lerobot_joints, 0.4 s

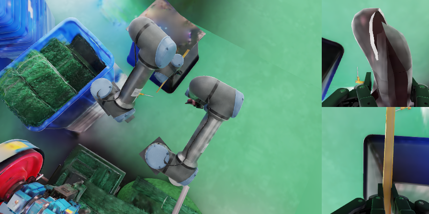R joints -267 -133 -130 -1 99 169, -473 -163 551, -10 -16 -98, 24 -96 14, 12. L joints 109 -152 -107 -26 109 67, -473 116 427, 33 -22 -92, 76 64 11, 49. Camera -30 224 1959, -14 -16 -98, -76 64 0
{"right_j1.pos": -267.3, "right_j2.pos": -133.0, "right_j3.pos": -129.7, "right_j4.pos": -1.3, "right_j5.pos": 99.0, "right_j6.pos": 168.8, "right_grip.pos": 13, "left_j1.pos": 109.2, "left_j2.pos": -151.5, "left_j3.pos": -107.1, "left_j4.pos": -25.5, "left_j5.pos": 108.6, "left_j6.pos": 66.8, "left_grip.pos": 55}

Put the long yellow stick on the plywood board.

{"right_j1.pos": -257.5, "right_j2.pos": -129.8, "right_j3.pos": -123.2, "right_j4.pos": -11.8, "right_j5.pos": 97.6, "right_j6.pos": 173.0, "right_grip.pos": 0, "left_j1.pos": 117.5, "left_j2.pos": -146.6, "left_j3.pos": -99.0, "left_j4.pos": -33.6, "left_j5.pos": 110.0, "left_j6.pos": 83.5, "left_grip.pos": 9}
